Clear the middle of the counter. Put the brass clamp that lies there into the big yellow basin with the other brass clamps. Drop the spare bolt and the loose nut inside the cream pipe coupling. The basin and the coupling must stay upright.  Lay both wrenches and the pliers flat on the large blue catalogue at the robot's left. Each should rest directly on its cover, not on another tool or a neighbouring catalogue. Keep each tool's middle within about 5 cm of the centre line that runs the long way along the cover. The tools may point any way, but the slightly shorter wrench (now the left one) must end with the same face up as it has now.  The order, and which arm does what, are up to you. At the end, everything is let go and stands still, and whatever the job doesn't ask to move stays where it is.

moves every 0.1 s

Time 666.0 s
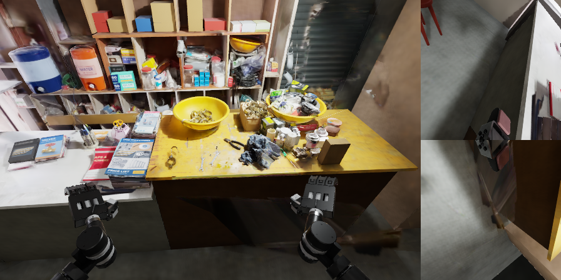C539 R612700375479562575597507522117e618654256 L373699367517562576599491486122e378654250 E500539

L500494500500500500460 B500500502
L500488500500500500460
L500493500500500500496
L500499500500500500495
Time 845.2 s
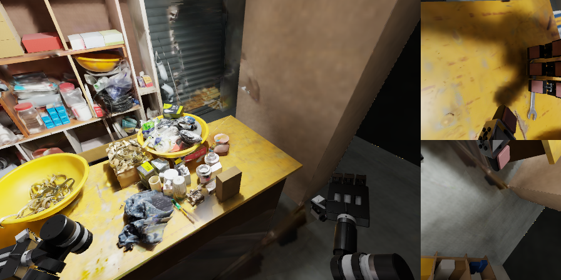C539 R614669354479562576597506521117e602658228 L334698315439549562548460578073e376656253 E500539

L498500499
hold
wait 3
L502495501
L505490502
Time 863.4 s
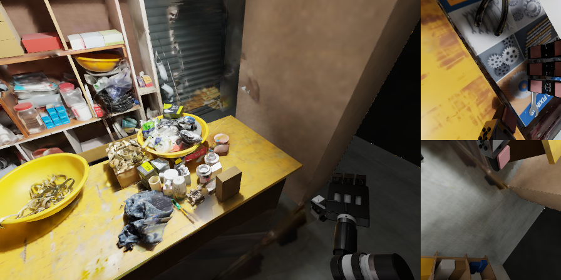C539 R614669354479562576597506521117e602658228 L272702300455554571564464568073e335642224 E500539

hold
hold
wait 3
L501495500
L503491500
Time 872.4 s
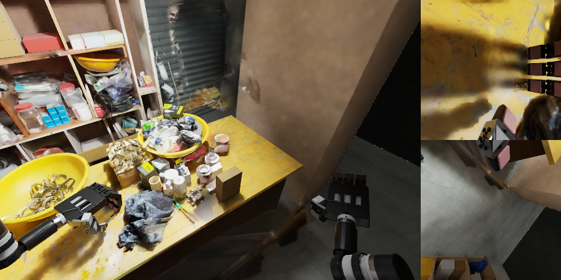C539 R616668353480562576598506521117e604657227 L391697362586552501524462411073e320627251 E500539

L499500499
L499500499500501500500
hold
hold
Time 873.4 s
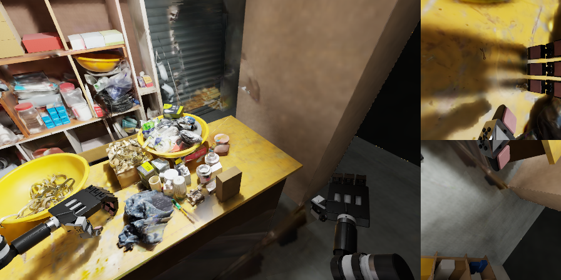C539 R616668353480562576598506521117e604657227 L387697358586552499522462410073e318626247 E500539

L491501490
L491501490
L491500490
L491500490
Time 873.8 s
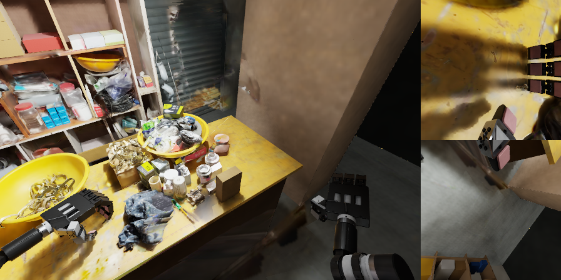C539 R616668353480562576598506521117e604657227 L384697353586552499522462410073e317625242 E500539

L491500490
L491500489
L491501490
L491501490
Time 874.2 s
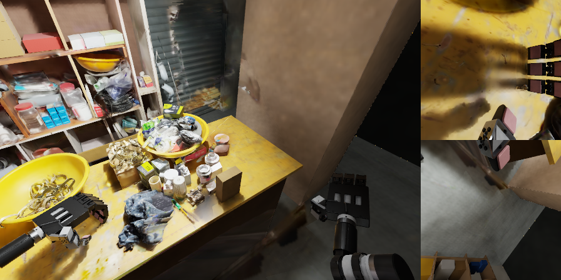C539 R616668353480562576598506521117e604657227 L380697349586552499522462410073e315624237 E500539

L491500490500501500500
L491500490
L491500490
L492501490
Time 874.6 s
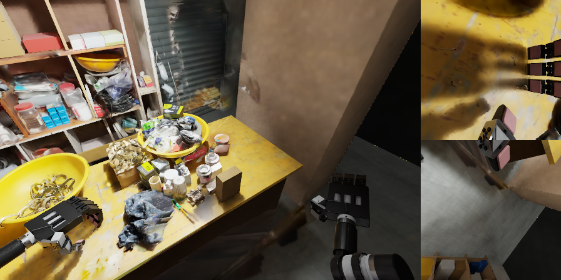C539 R616668353480562576598506521117e604657227 L376697344586552498521462410073e314623232 E500539

L495501494
L495500495
L494500494
L494500494
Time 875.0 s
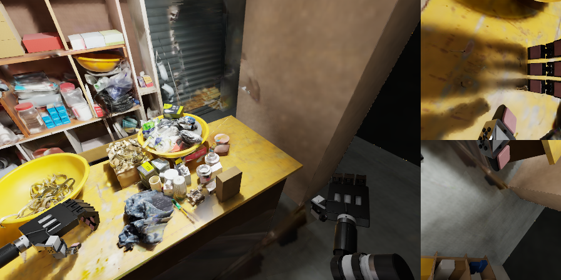C539 R616668353480562576598506521117e604657227 L374697342586552498521462410073e314622229 E500539

L495500494
L496500494
L497501494
L497501495500499500500
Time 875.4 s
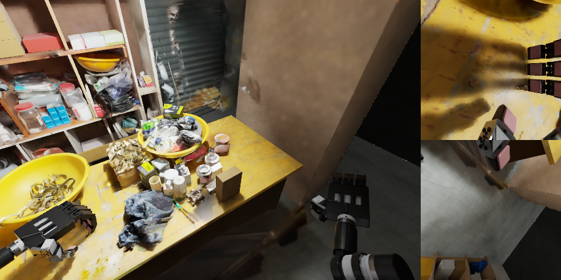C539 R616668353480562576598506521117e604657227 L372697339586552499522462410073e313621227 E500539

L497500495
L498500495500499500500
L498500496500498500500
L498500497
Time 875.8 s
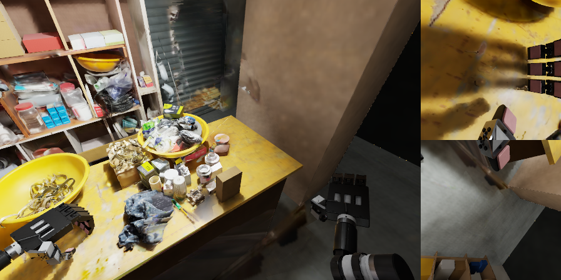C539 R616668353480562576598506521117e604657227 L371697337585552501524462410073e313621224 E500539

L499500497
L499500497500499500500
L499500498
L499500498
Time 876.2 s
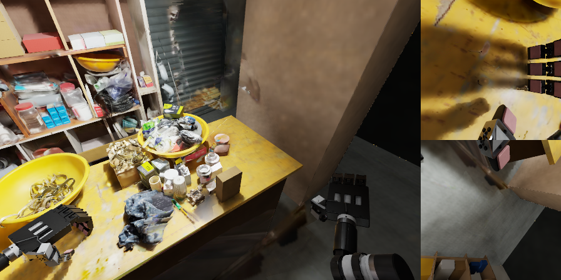C539 R616668353480562576598506521117e604657227 L371697336585552502525462411073e313621223 E500539

L499500498
L499500498500499499500
L499500498
L499500498
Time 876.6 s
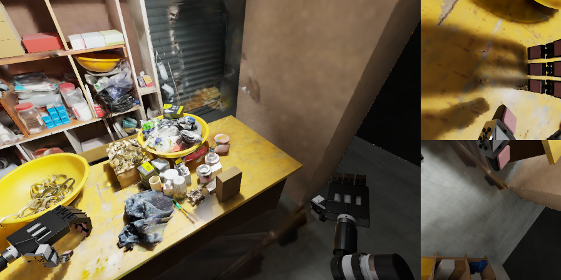C539 R616668353480562576598506521117e604657227 L370697335586551502525462411073e314621221 E500539

L499500498
L499500498500499500500
L499500498
L500500498
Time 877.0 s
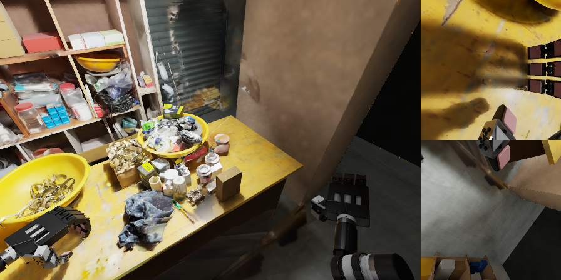C539 R616668353480562576598506521117e604657227 L369697334586551503526462411073e314621220 E500539

L500500498500499500500
L499500498
hold
hold
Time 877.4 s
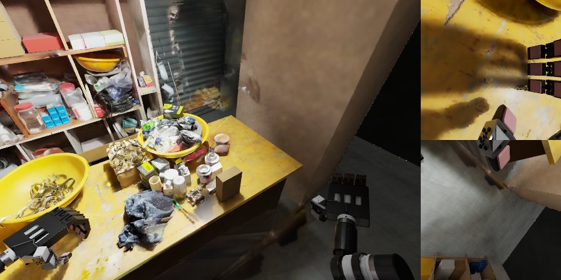C539 R616668353480562576598506521117e604657227 L369697334586551504527462411073e314620219 E500539

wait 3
L500499501
L501497502
L501493502
L501489502
L500487501
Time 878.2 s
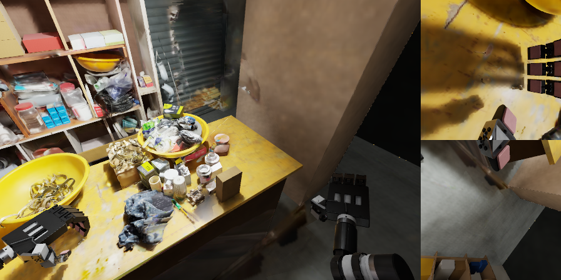C539 R616668353480562576598506521117e604657227 L370693334586551504527462412073e312618220 E500539

L500486500
L500488500
L500494501
hold
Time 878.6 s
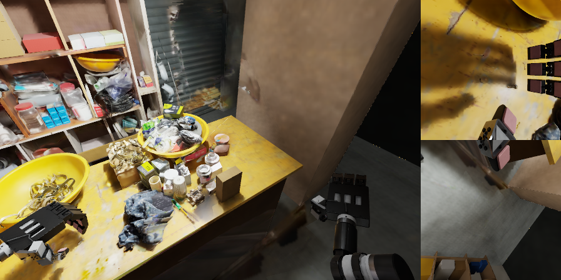C539 R616668353480562576598506521117e604657227 L370689334586551504527462411073e310616220 E500539

hold
hold
L503502502501492502460
L505504504502484504460
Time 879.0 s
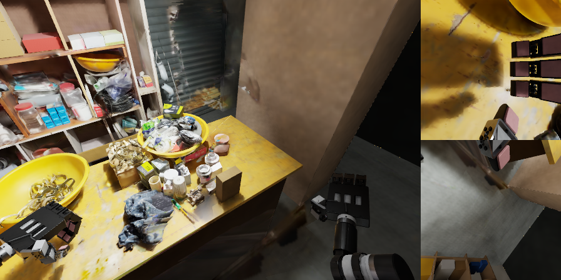C539 R616668353480562576598506521117e604657227 L369690336583554513536465414031e314620217 E500539

L508505502502483503496
L508505502503483503494
L507505503503483503505
L506505504502483502500
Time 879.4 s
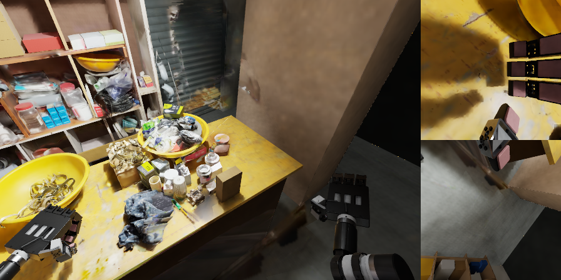C539 R616668353480562576598506521117e604657227 L371692338573558536560471425029e333635207 E500539

L507505506503483502500
L505505507503483503500
L503504504501490501500
L505502504501493500500
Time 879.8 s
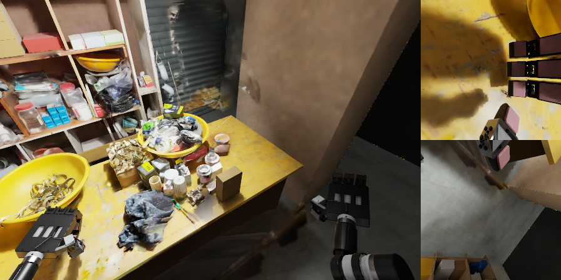C539 R616668353480562576598506521117e604657227 L372693340562560551575476438029e357648203 E500539

L500502506502490502500
L502503506502490501500
L503503504501493501500
L501502504501494501500
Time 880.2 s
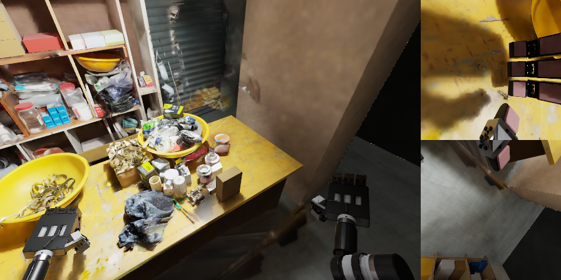C539 R616668353480562576598506521117e604657227 L372694342553560560583480447029e377652203 E500539

L500502505501493501500
L500503505501494501500
L501502504501495500500
L500501503501495501500
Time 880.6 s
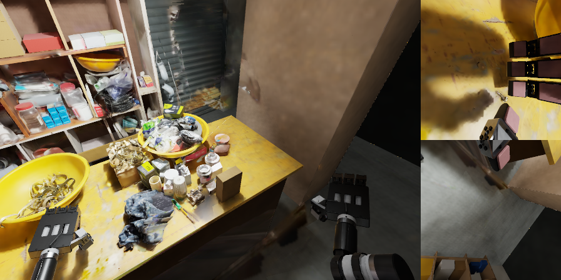C539 R616668353480562576598506521117e604657227 L372695344546560565587483455029e393654206 E500539

L501501504501495501500e541498508
L502502502501496500500
L501501502501497500500
L500501502500497500500e522497507
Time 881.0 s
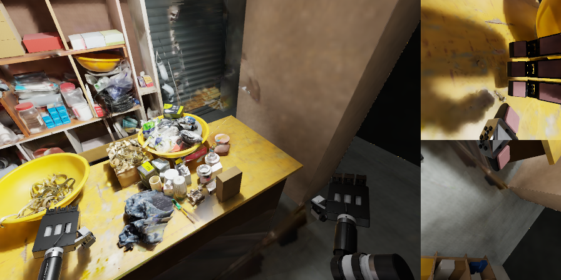C539 R616668353480562576598506521117e604657227 L371696345541560568590485459029e408652209 E500539

L500501503500497500500e524496509
L501501503501497500500
L501501503501497499500
L500502502500497500500
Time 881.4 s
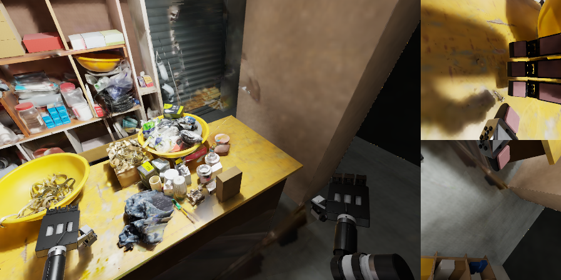C539 R616668353480562576598506521117e604657227 L371696346538560570592486463029e418650214 E500539

L500501503501497501500e535489517
L501501503e536487518
L502501502500497500500
L500500502500497501500
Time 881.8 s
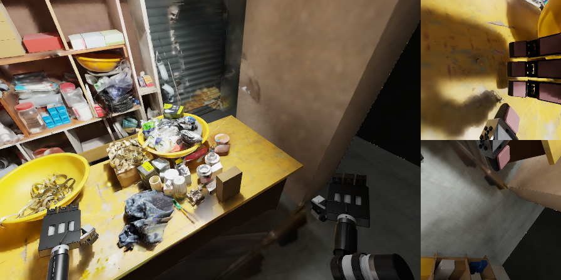C539 R616668353480562576598506521117e604657227 L371697347534560572593487467029e430645221 E500539

L501501503501497499500e515493511
L500501503501497500500
L501501502
hold
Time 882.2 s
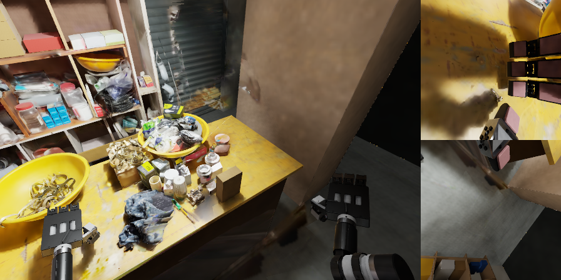C539 R616668353480562576598506521117e604657227 L371697348532560574594488469029e435643225 E500539

hold
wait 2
L501499502e499501501
L502498506500500499500e494504500
L504497511499502498500e485509499
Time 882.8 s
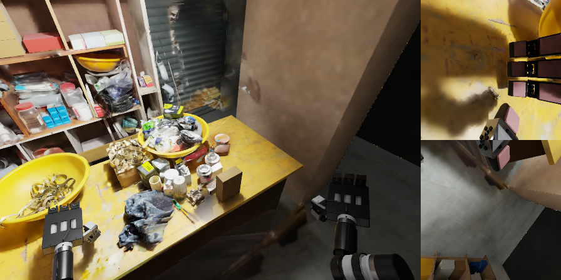C539 R616668353480562576598506521117e604657227 L372697349533559574594486469029e433644224 E500539

L505496513499503498500e477513497
L504495512499502499500e471515495
L506497510499502498500e466516494
L505498507498502499500e461517494
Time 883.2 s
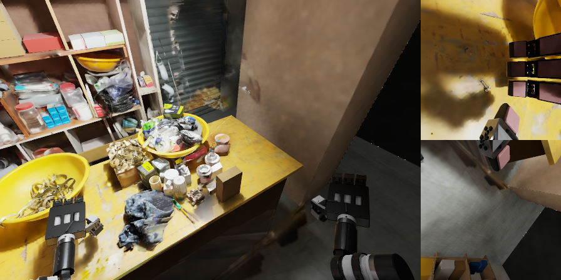C539 R616668353480562576598506521117e604657227 L374695354537559571593482467029e420650222 E500539

L504500502e455516493
L499501497500499503500e453512492
L495499493500498505500e453509492
L495501491500499504500e457508493
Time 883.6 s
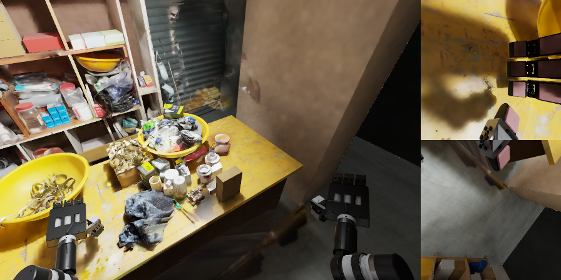C539 R616668353480562576598506521117e604657227 L374696352535560572594483469028e402655218 E500539

L493502489501499503500e461505493
L492502489502499503500e468502494
L494502491502499503500e475501496
L496501495e486500498
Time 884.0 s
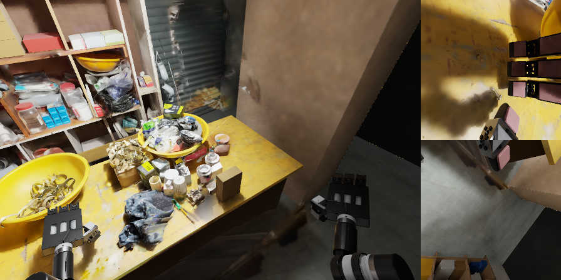C539 R616668353480562576598506521117e604657227 L371697348531559574595487471028e389657215 E500539

Le495500500
hold
hold
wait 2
L500502500
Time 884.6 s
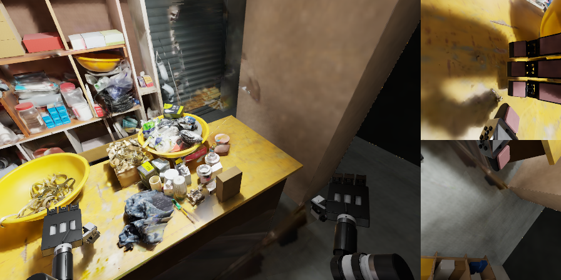C539 R616668353480562576598506521117e604657227 L371697348531559574595487471028e388657215 E500539

L500504500
L500504500
L500504500
L500504499
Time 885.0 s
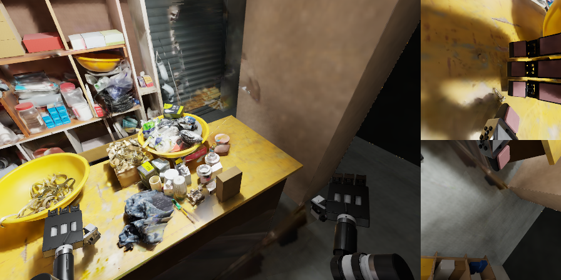C539 R616668353480562576598506521117e604657227 L371699347531559574595487471028e387657215 E500539

L500503499
L500503500
L500503500
L500502500
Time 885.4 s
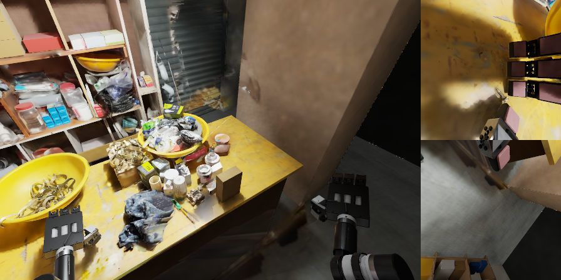C539 R616668353480562576598506521117e604657227 L371701347531559574595487471028e387657215 E500539

L500502501
L500502501
L500502500
L500502500
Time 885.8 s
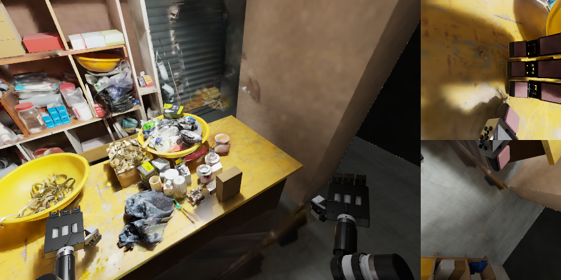C539 R616668353480562576598506521117e604657227 L371702347531559574595487471028e387657216 E500539

L500502500
hold
L501501500
L501502500
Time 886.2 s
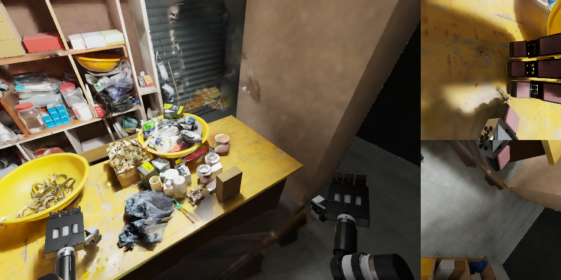C539 R616668353480562576598506521117e604657227 L371702347531560574595487471028e387657216 E500539

L500502500
L500502500
L500502500
hold
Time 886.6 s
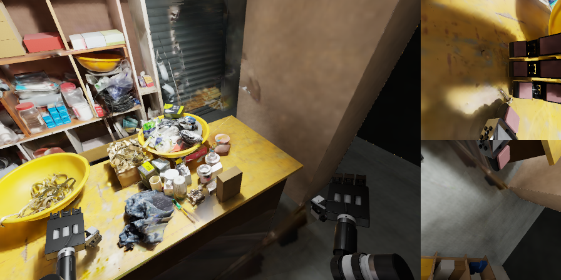C539 R616668353480562576598506521117e604657227 L371703347531559574595487471028e387657216 E500539

hold
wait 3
L501499501
L501498502
L501500501
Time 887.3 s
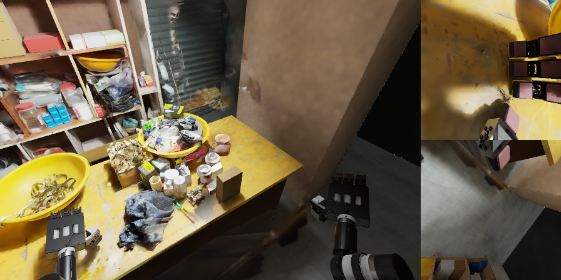C539 R616668353480562576598506521117e604657227 L371703348531560574595487471028e387657216 E500539

hold
hold
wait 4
L500500500500500500490
L500500500500500500490
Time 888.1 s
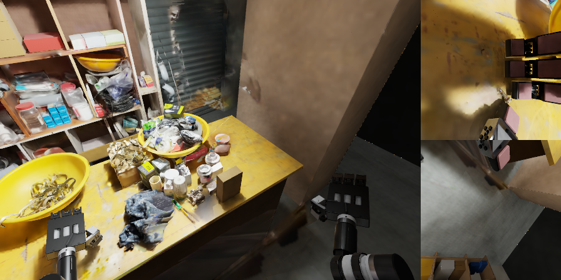C539 R616668353480562576598506521117e604657227 L371703348531559574595487471019e387657216 E500539

hold
hold
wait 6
L500498500
L500497500
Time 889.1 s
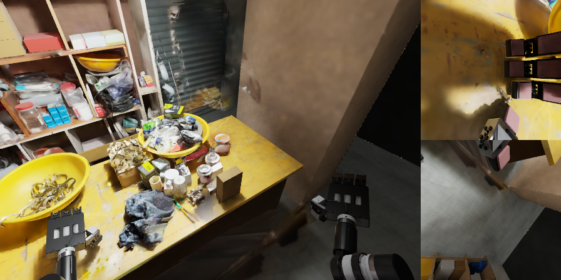C539 R616668353480562576598506521117e604657227 L371703348531560574595487471018e387657216 E500539

L500495501
L501494501
L501496500
hold
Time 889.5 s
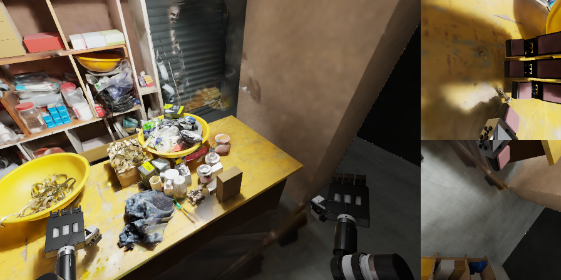C539 R616668353480562576598506521117e604657227 L371702348531560574595487471018e387657216 E500539

hold
hold
L500494501500501500500
L501488501500502500500
L501490501
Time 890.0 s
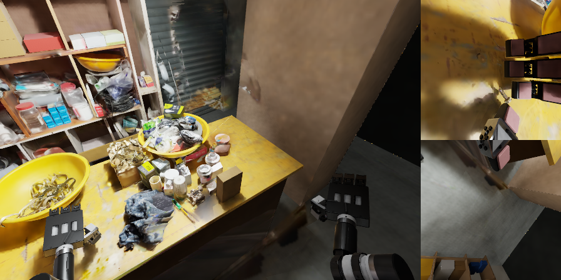C539 R616668353480562576598506521117e604657227 L371699348532560574594487469018e387657215 E500539

L502491501500502500500
L503488502
L502486503500502500500
L503486503500503500500
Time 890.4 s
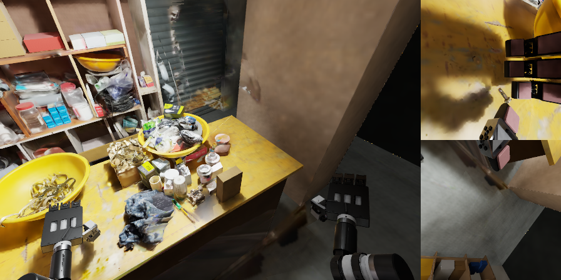C539 R616668353480562576598506521117e604657227 L373694349534560572593488466018e387657215 E500539

L502490502
L503490503500502500500
L504488504
L504488505501502500500
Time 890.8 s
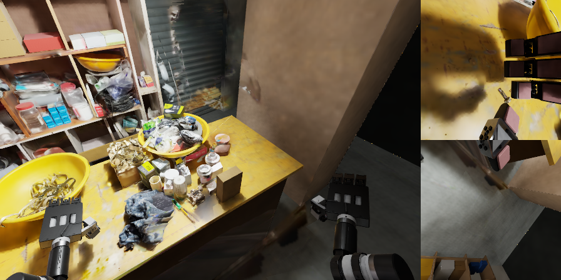C539 R616668353480562576598506521117e604657227 L374689350536560571592488463018e386657215 E500539

L505488505501503500500
L505487505500503500500
L504489504
L505490505500502500500
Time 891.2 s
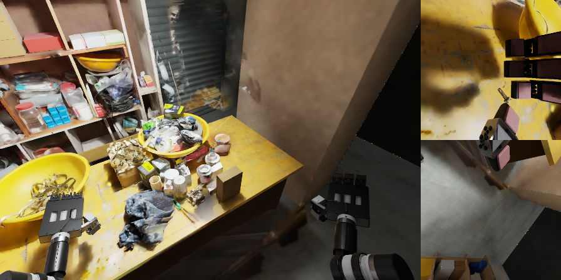C539 R616668353480562576598506521117e604657227 L376685352539560570591488460018e384657216 E500539

L506490506
L507489507500502500500
L508490507500503500500
L507490507501503500500
